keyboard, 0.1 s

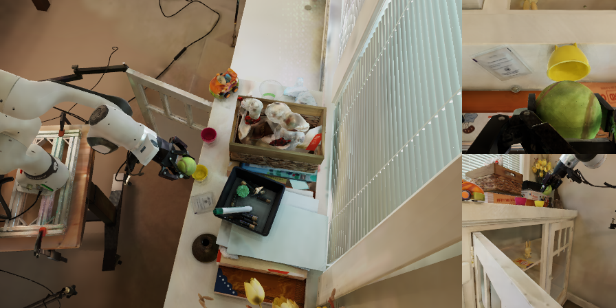R -135 1057 485, 66 74 -13, 20 0 98, 62. Camera 1150, 0 89 45, 100 -1 0

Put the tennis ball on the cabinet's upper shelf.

> a6 f11 w6 x39
